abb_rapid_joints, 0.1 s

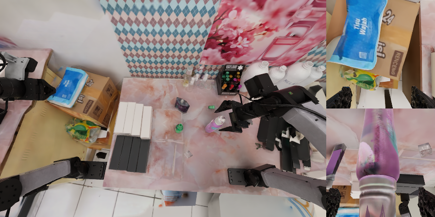R joints 18 82 69 -69 -33 105, 223 -227 166, -6 55 -83, -100 -9 1, 81. L joints 12 77 99 -85 6 11, 274 441 301, 46 0 -89, -1 -100 0, 59. Camera 50 -2 712, 37 3 -93, 4 -100 -2
T_ROB_R: MoveAbsJ [18.2,81.7,69.2,-69.0,-32.9,105.1], vmax, fine, tool0;
T_ROB_R: g_MoveTo 80.7;
T_ROB_L: MoveAbsJ [11.9,76.9,98.8,-84.7,6.1,10.9], vmax, fine, tool0;
T_ROB_L: g_MoveTo 59.0;

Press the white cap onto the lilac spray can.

T_ROB_R: MoveAbsJ [18.8,82.8,71.6,-71.8,-31.4,103.0], vmax, fine, tool0;
T_ROB_R: g_MoveTo 82.1;
T_ROB_L: g_MoveTo 60.4;
